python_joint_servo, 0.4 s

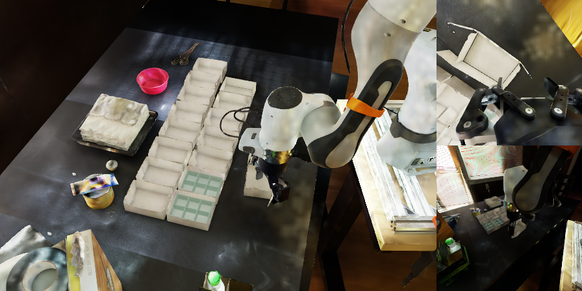R joints 39 16 -18 -145 13 159 -15, 435 152 66, 0 0 -100, -42 91 0, 85. Camera 580 717 916, -1 -65 -76, -100 1 0
arm.servo_j([0.684, 0.272, -0.311, -2.530, 0.232, 2.782, -0.256])
arm.gripper.move(0.085)

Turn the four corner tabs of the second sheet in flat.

arm.servo_j([0.598, 0.430, -0.204, -2.480, 0.338, 2.884, -0.321])
